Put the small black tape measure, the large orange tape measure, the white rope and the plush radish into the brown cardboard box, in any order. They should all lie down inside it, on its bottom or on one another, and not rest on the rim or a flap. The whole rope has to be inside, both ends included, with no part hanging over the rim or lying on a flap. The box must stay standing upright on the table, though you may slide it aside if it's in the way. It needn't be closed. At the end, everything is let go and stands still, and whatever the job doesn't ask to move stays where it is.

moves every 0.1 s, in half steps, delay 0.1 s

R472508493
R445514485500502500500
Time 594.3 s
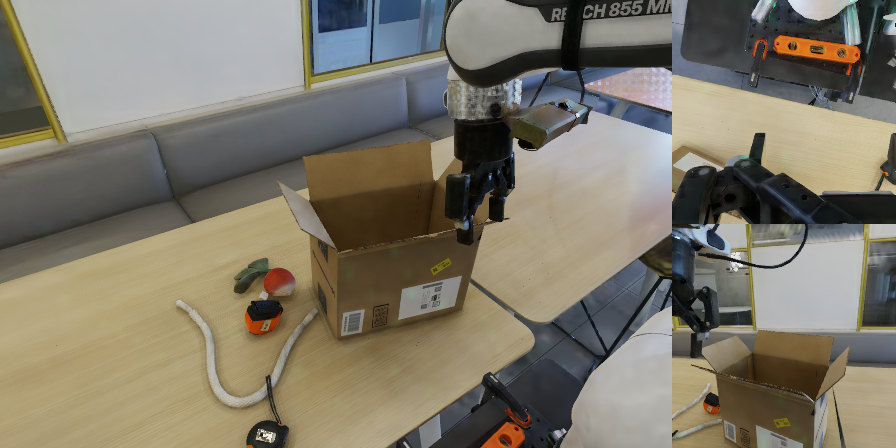C535 R551589377513597479430494429084e605517291

R419524479502506500500
R405532476504510499500
R402536474504514499500
R405542476504520499500
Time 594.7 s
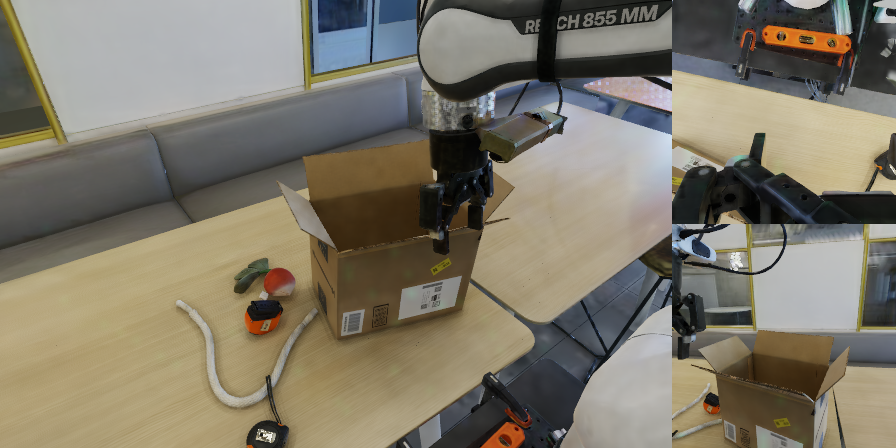C535 R541592375513597480429496430084e603516292

R407544478504524499500
R409546477506526499500
R411550477506528497500
R413554477506530497500
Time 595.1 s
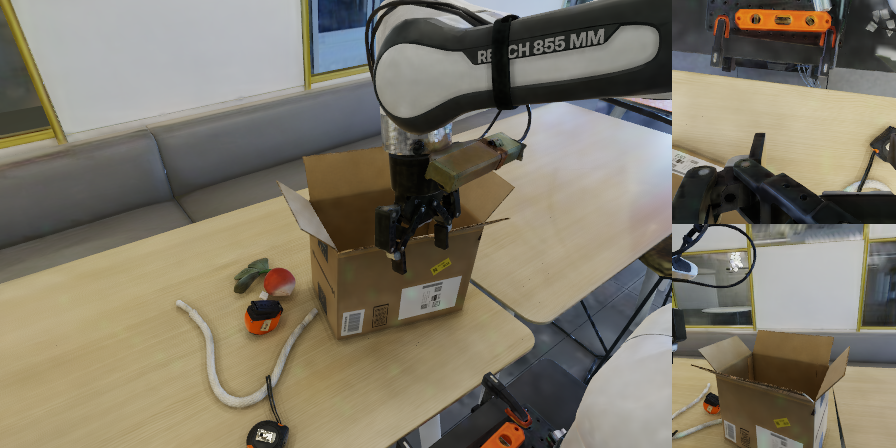C535 R527599371513598482422499438084e599514296

R415556478506532497500
R417560478506532499500
R419564479506532499500
R421566479506532499500
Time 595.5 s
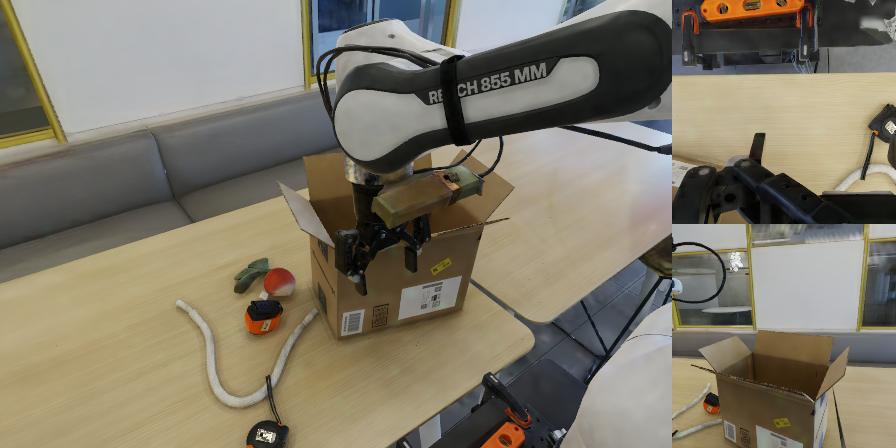C535 R515607368512598485414503449084e593512299

R423568479506534499500
R425570478506534499500
R425570478506534501500
R427572478506534501500
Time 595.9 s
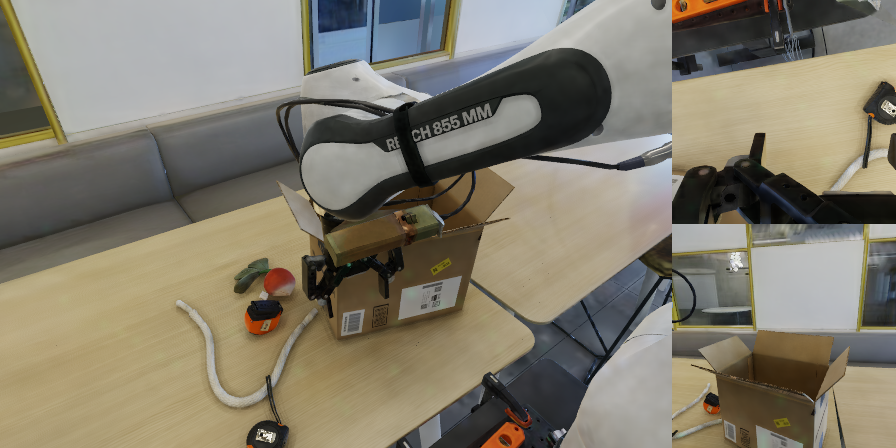C535 R505617366511599488407506463084e587510304

R429574478506534501500
R429574478506534501500
R431576477504532501500
R432578481506532501500
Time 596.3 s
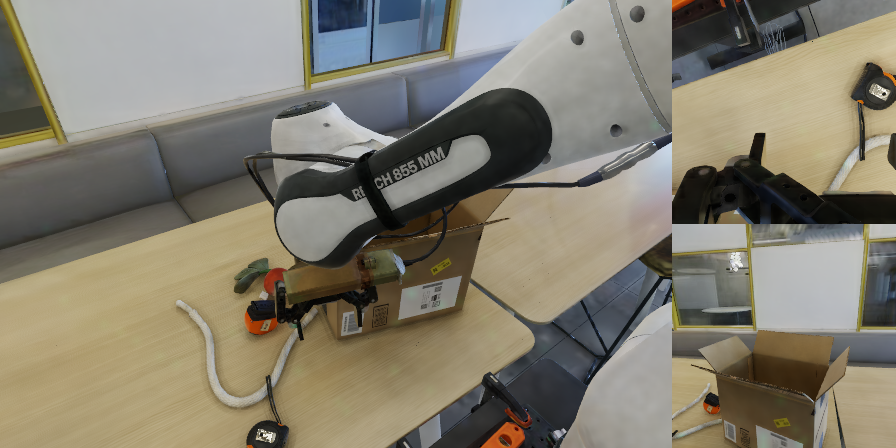C535 R494628363509599491403506478084e580510310

R434578483506532501500
R435578487506532501500
R435578491506530501500
R434578491506528501500
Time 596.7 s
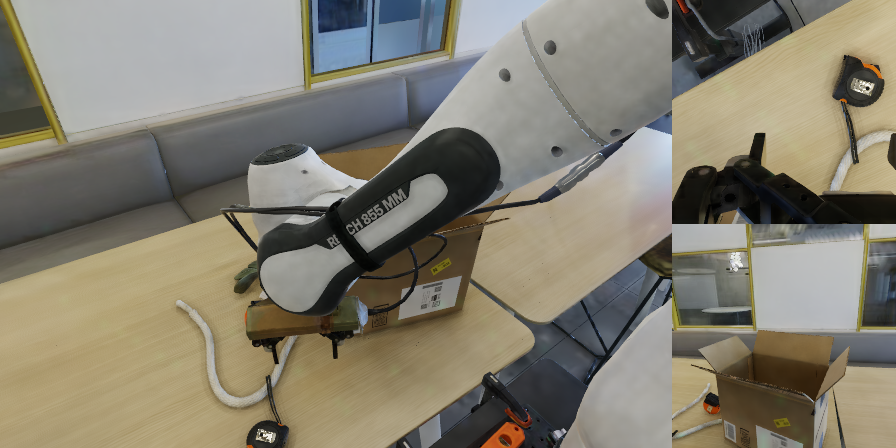C535 R485639359506600493400505494084e572510318

R432578492504524499500
R434576491502520500500
R438570492502516500500
R444558493500514500500
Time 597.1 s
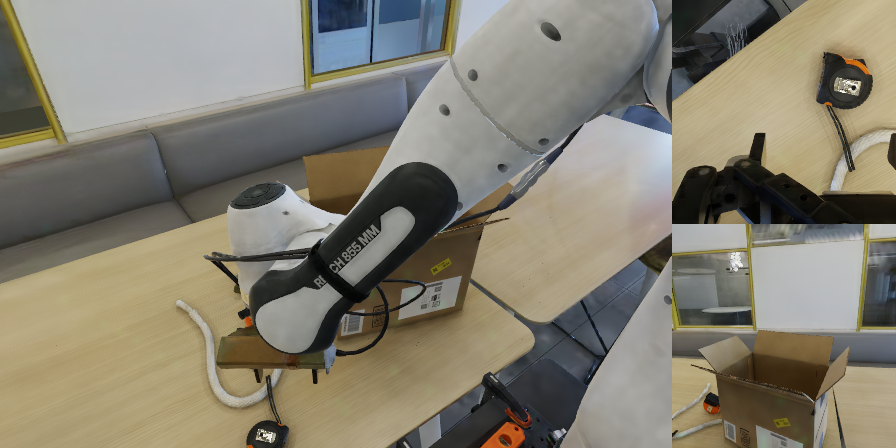C535 R478650358505600495400505505084e563513328

R454550494500510500500
R461540495500506500500
R469534499
R474528500
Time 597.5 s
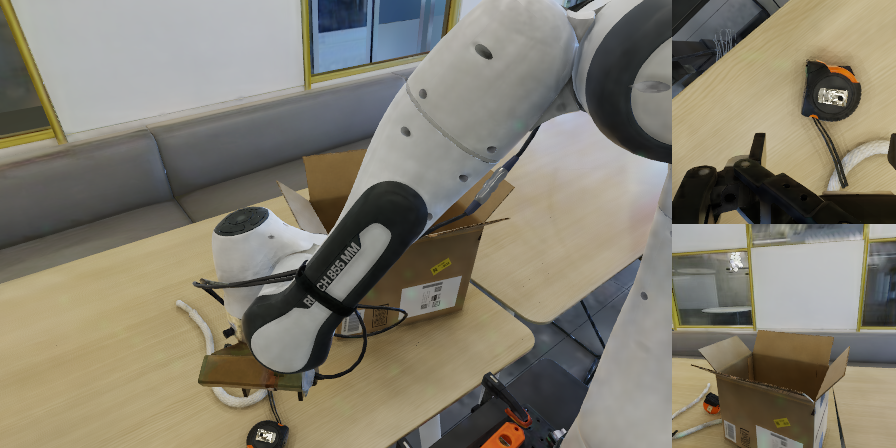C535 R472658356505600495401505509084e556516336

R478522504
R480520503502504500500
R480518503
R482518503
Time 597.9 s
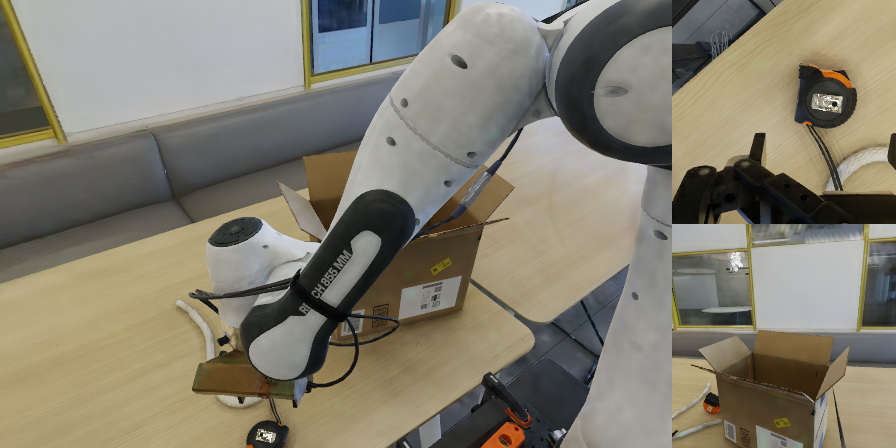C535 R470661355505600494401505510084e553518339

R484516503
R487512504
R489508506
R491504508
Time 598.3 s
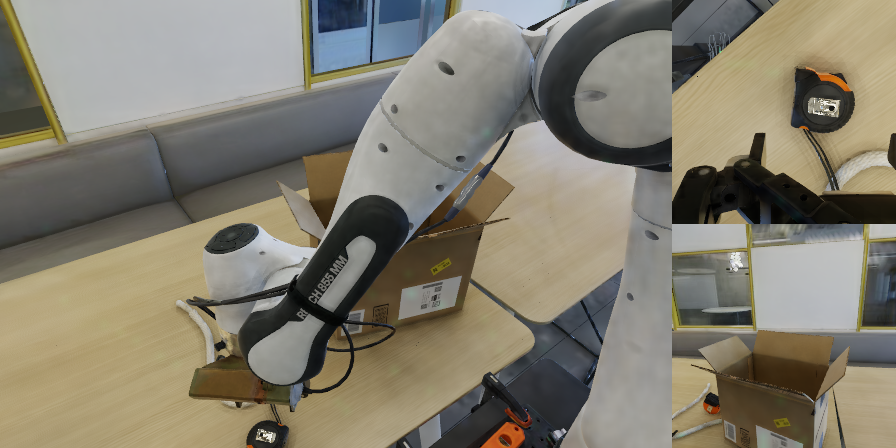C535 R469663355505600494401505511084e551519340

R491502508
R493500507
R493500505
R496500503
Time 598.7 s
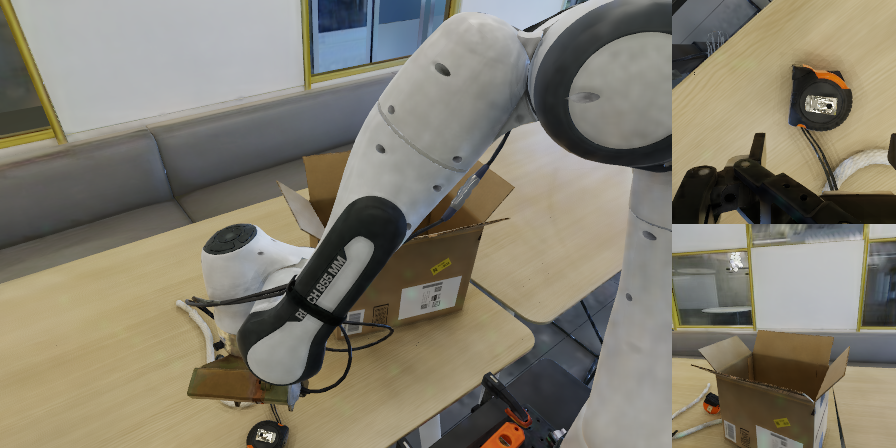C535 R468664355505600495401505511084e551519341

hold
hold
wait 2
R494528499
R487558498
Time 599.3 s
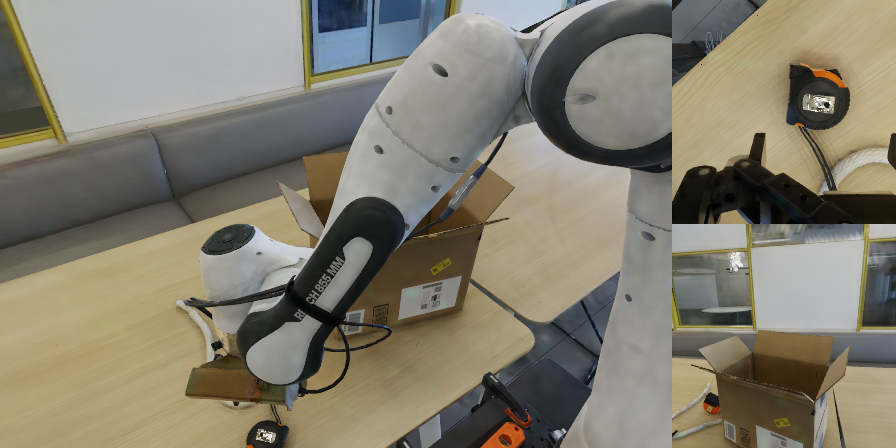C535 R468664356505600496401505511084e550520341

R485584496
R486602492
R489602494
R489576496
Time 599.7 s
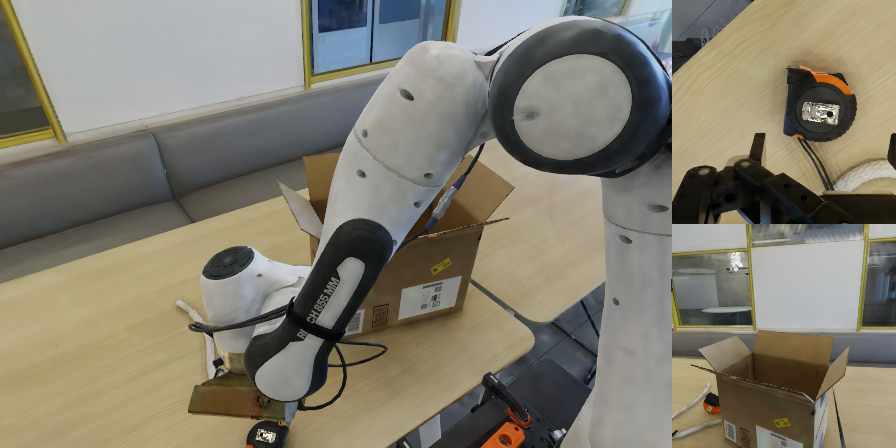C535 R467674355505600496401505511084e544525345

R489562496
R489548498
R491542497
R493536497
